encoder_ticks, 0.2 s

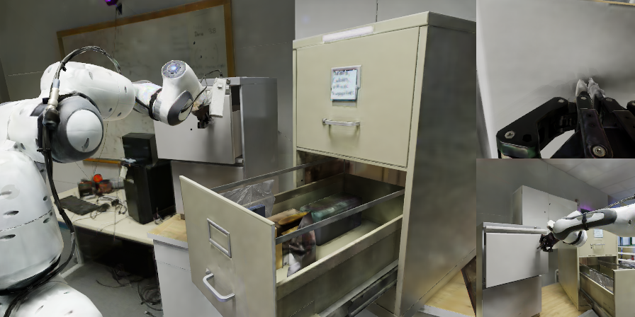R joints -1 -3 13 -104 21 158 -112, 714 159 523, 79 31 -52, -49 -17 -85, 0. Camera -176 -545 642, 81 53 -24, 53 -84 -5
2039,2017,2193,868,2286,3842,771,0

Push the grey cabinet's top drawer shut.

2046,2159,2196,1038,2203,3833,818,0
